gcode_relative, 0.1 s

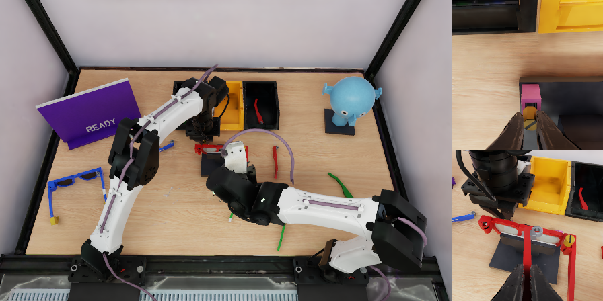R 249 -24 181, 85 18 -50, 24 -97 4, 5. L 389 52 64, 1 -1 -100, -2 -100 1, 11. Camera -164 -6 964, 50 -1 -87, 0 -100 1

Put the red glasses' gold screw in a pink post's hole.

T1 G91 G1 X0.0 Y0.0 Z0.0 A0.0 B0.0 C0.0 S0.0
T2 G91 G1 X-0.3 Y-0.2 Z-2.7 A0.0 B0.0 C0.0 S0.0
